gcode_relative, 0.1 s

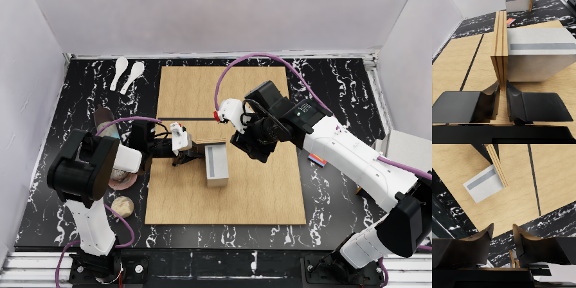R 269 -70 189, 33 39 -86, 91 -37 18, 45. L 327 73 54, 13 -97 -21, -98 -9 -20, 13. Camera -185 28 953, 51 0 -86, 0 -100 0

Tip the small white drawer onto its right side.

T1 G91 G1 X-3.1 Y3.5 Z-5.1 A-2.9 B0.9 C4.0 S44.7
T2 G91 G1 X-11.8 Y6.2 Z-5.6 A0.3 B0.6 C-1.7 S8.4
